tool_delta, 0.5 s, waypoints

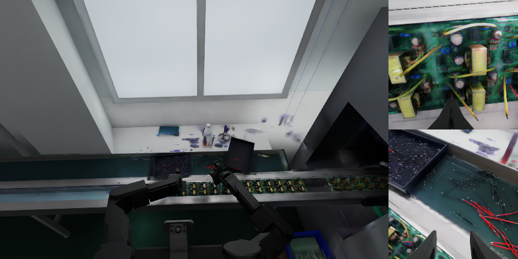R 95 1042 646, -50 53 68, 81 0 59, 33. L -111 1127 559, 6 100 7, 100 -6 -5, 0. Camera 1141, -1 72 70, 100 2 0

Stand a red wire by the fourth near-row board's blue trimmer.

R500500500500500500501 L497501501500500500515
